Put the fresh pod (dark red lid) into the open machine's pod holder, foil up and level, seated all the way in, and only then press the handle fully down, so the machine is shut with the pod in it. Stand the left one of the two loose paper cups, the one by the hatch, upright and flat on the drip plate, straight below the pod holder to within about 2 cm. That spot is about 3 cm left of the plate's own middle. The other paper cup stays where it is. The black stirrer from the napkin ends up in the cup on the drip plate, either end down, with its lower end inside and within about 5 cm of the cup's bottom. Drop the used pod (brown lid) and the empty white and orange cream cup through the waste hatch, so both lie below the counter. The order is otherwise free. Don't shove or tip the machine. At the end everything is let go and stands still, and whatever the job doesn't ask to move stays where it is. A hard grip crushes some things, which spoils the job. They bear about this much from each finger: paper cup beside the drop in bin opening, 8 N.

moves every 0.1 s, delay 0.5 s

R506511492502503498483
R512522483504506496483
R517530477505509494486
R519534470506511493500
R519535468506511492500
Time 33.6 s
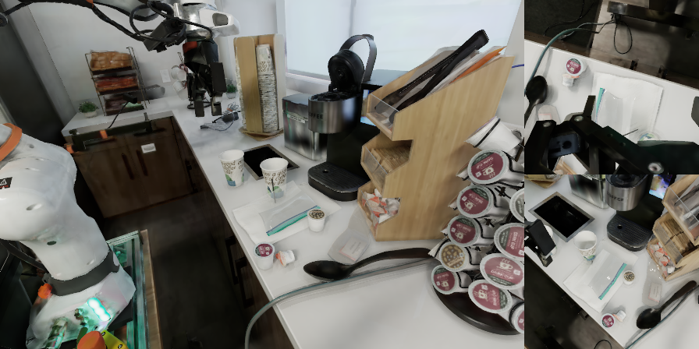C529 R464542393498596473440520577089e368473343

R518533467506511491500
R517533467506511490500
R517533467506512490500
R517533468506512490500
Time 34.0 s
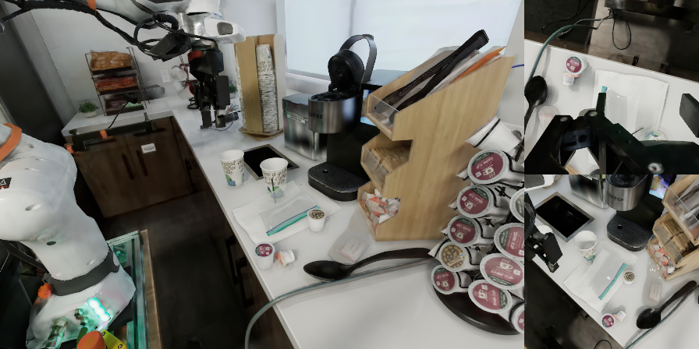C529 R469549389498597477445518581072e368473343

R517533468506512490500
R518534468506511491500
R518533469506511491500
R518534469506512491500
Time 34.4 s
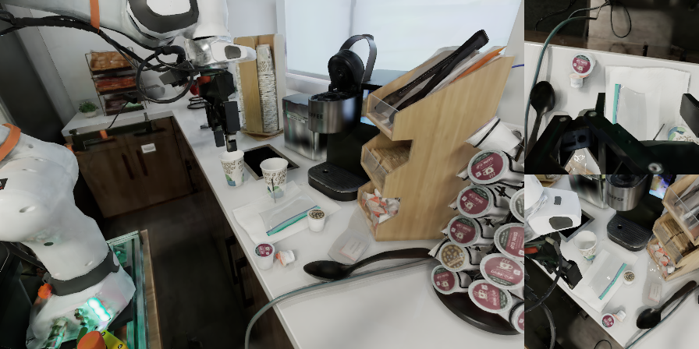C529 R475560381503599484455516588072e366473342

R518535469506513491500
R518535470506513491500
R517537471506513491500
R516536473506512492500
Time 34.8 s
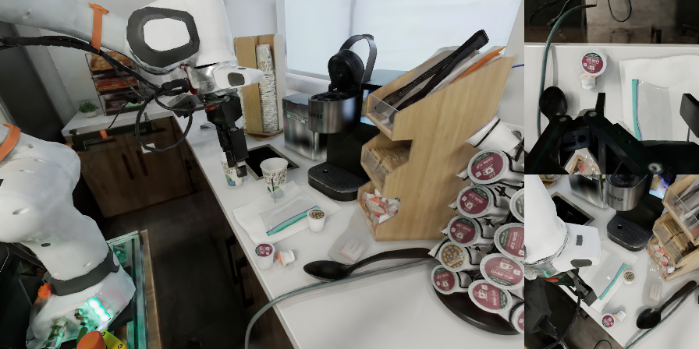C529 R480569374508599489464513592072e365474342

R513533477505511493500
R511529480504509494500
R508519486502507495500
R506516489502506496500
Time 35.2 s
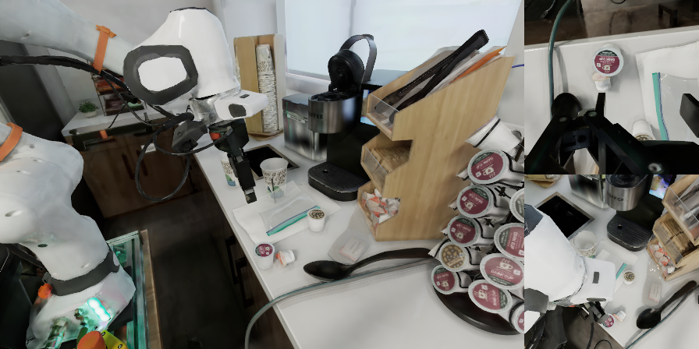C529 R485579366516599495476509597072e366473342

R505513490502506496500
R504512490502506496500
R503512490502506496500
R503511491501505497500
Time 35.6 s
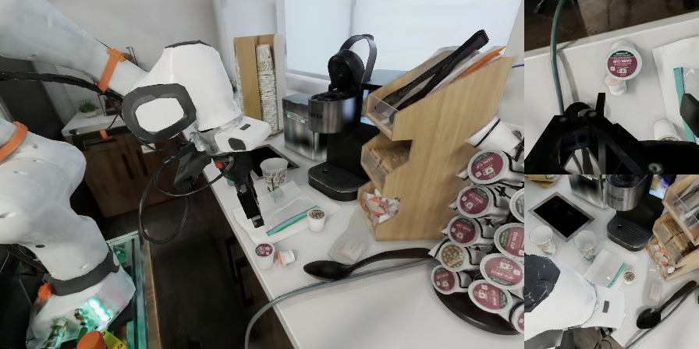C529 R489589360522598499485504599072e370472344

R503510492501505497500
R503510492501505497500
R503510492502505497500
R502507493501504498500
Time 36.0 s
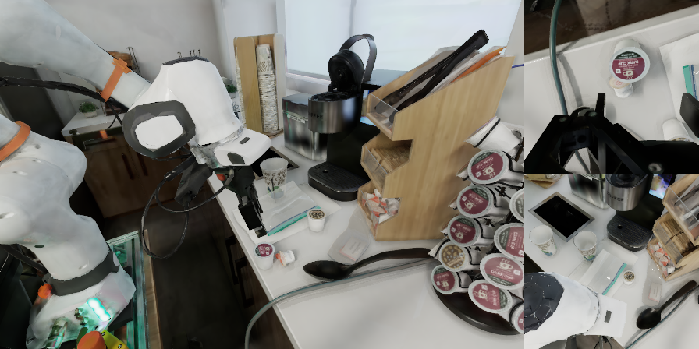C529 R490593358525597501490502599072e374471344

R501505494501503499500
R501502495
R501500496
R501500496
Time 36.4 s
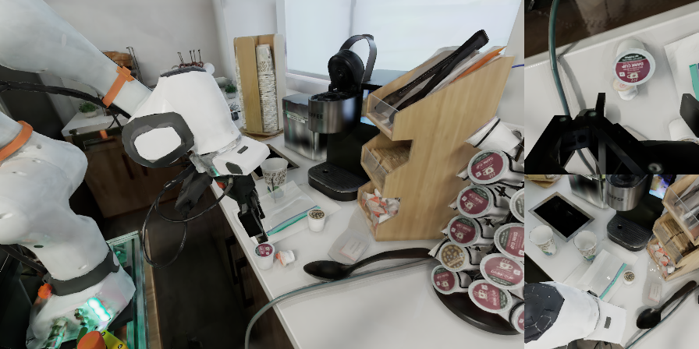C529 R491596357528596501494500600072e376471345

R501500496
R500500497
R500500497
hold
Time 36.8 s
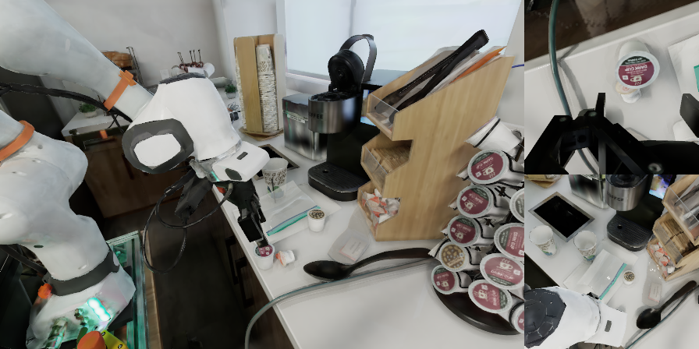C529 R491597356528596502495500600072e377471345

hold
hold
hold
hold
R499511501
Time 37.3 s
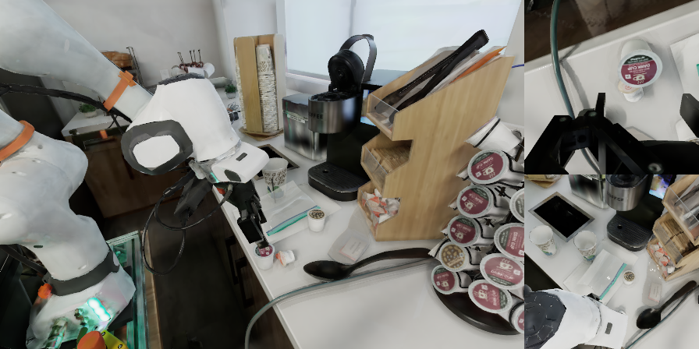C529 R491597356529596502496499600072e378471345

R499520501
R499525501
R500526500
R501524499
R502520499
R502516499
R502514499
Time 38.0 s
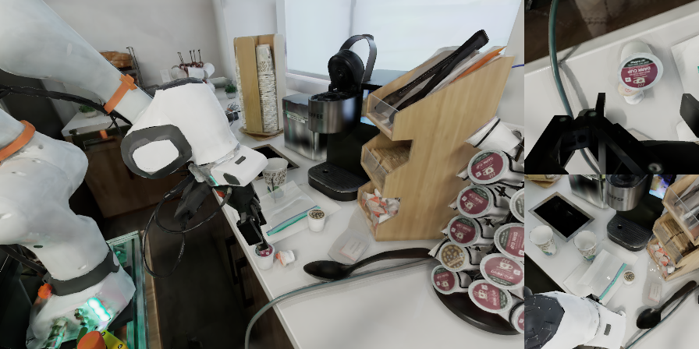C529 R491599356529596502497499600072e379470345

R502512499
R501511499
R501511499
R501509499
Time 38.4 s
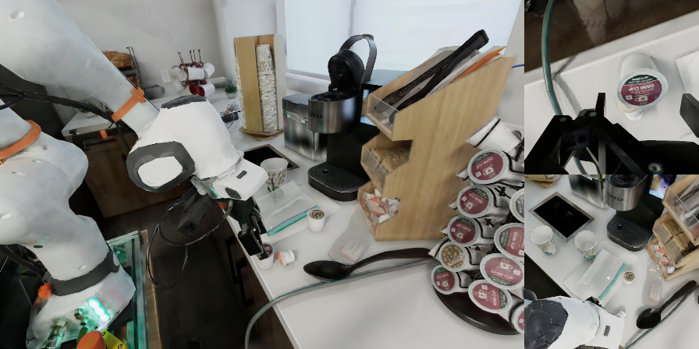C529 R491606356529596502497499600072e386470347

R501506499
R501504499
R501502499
hold
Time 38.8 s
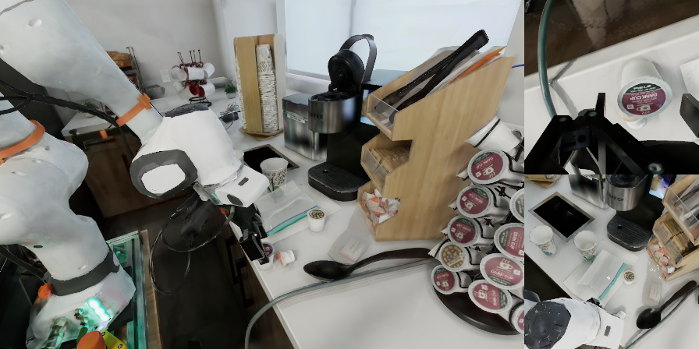C529 R491609356529596502497499600072e391469347

R501501499499500500463
R501500500499500500463
R501500500500500500465
R501500501500500500475
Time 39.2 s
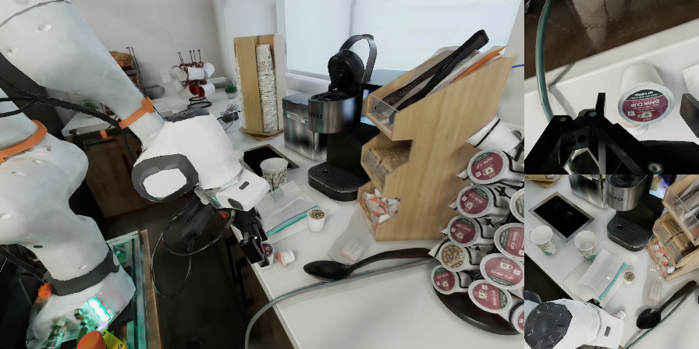C529 R491611356529596502497499600072e393470348

R501500502500499500485
R501500502500499500485
R501500502500499500485
hold
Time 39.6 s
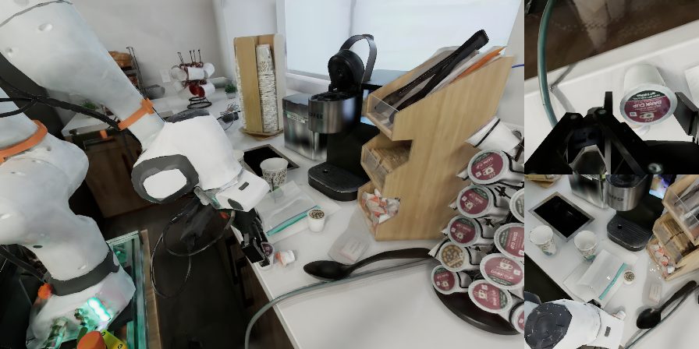C529 R491611355529596501497500600050e393470348

hold
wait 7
R501484501
R501468501
R504447507
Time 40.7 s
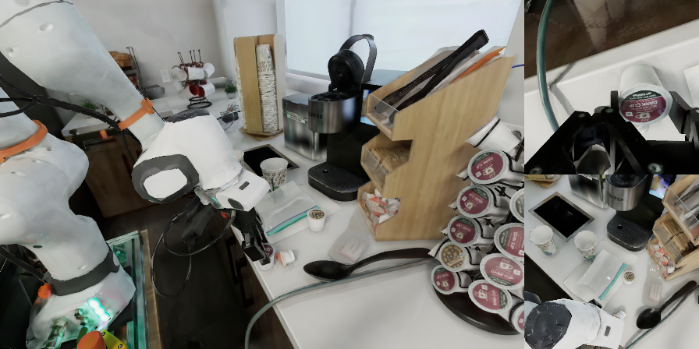C529 R491611356529596501496500600050e394470348

R505429514500499500490
R508424527500495498490
R510425537500492497490
R512433544500490497490
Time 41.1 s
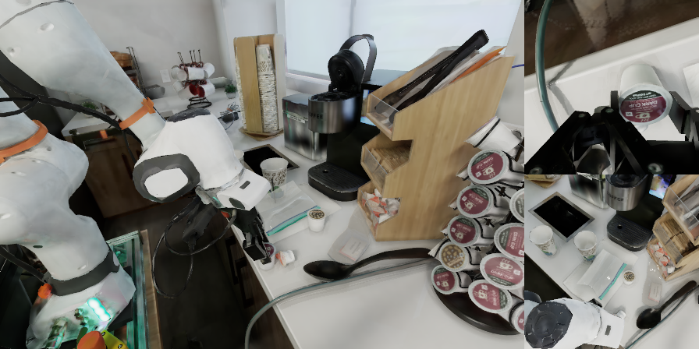C529 R492610356529596501496500600050e391470348

R515440547500489498490
R518444547500489498490
R520445546499489499490
R521446546499489499490
